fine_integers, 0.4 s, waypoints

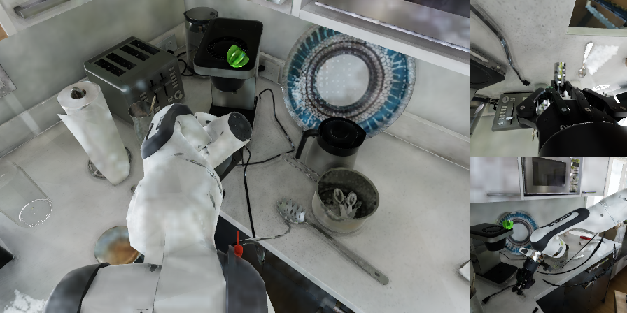R 644 215 93, 21 60 -77, -91 42 7, 33. Camera 119 -63 823, 62 12 -78, 18 -98 0
64401,21486,9282,-13432,21618,5667,3300

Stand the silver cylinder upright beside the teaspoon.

62797,21949,8438,-12655,17996,7485,40
